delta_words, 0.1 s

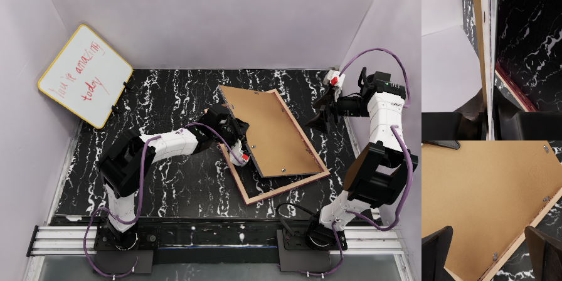R 330 723 534, -79 46 40, 46 2 89, 86. L 127 816 541, 84 48 25, -45 87 -18, 5. Camera 957, 0 86 51, 100 0 0

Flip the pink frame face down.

R tipaway 0 open 1 L right 9 away 3 ccw 1 tipleft 1 close 5
